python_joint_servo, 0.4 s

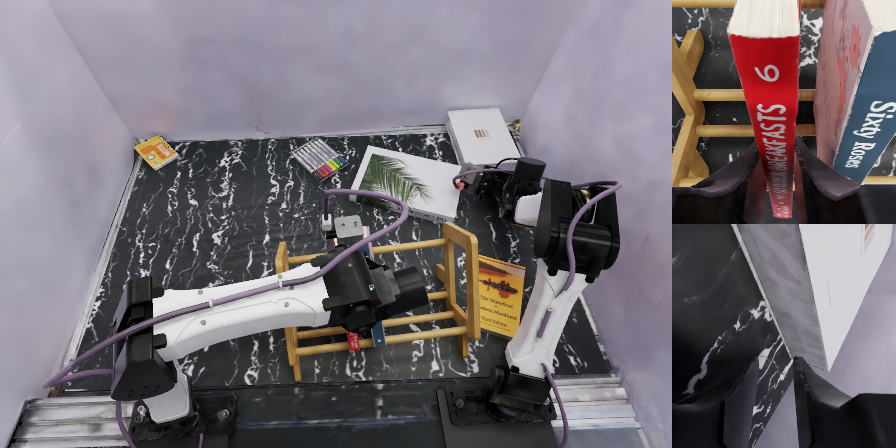R joints -16 124 66 27 -16 -83, 540 -446 33, 87 3 -49, 48 -25 84, 24. L joints -76 103 94 -74 -42 -80, 169 -16 179, 67 6 -74, 12 -99 2, 17. Camera -119 4 830, 56 -1 -83, -4 -100 -2
right.servo_j([-0.281, 2.173, 1.158, 0.474, -0.274, -1.446])
right.gripper.move(0.024)
left.servo_j([-1.329, 1.793, 1.646, -1.291, -0.729, -1.396])
left.gripper.move(0.017)

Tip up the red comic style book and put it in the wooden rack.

right.servo_j([-0.281, 2.213, 1.178, 0.509, -0.276, -1.442])
left.servo_j([-1.318, 1.802, 1.678, -1.320, -0.725, -1.375])
left.gripper.move(0.031)
